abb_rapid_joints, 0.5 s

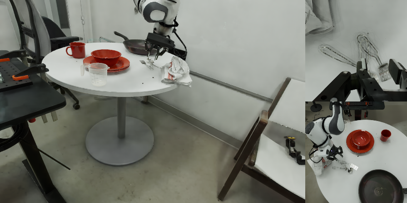R joints -31 70 21 -59 2 127 -60, 757 -169 74, 13 34 -93, -59 78 20, 40. Camera 19 -754 353, 69 50 -53, 64 -76 11
MoveAbsJ [-30.6,69.7,21.1,-59.0,2.1,127.4,-59.8], vmax, fine, tool0;
g_MoveTo 40.0;

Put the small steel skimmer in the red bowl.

MoveAbsJ [-28.8,76.6,21.1,-51.0,1.7,127.7,-61.3], vmax, fine, tool0;
g_MoveTo 39.5;
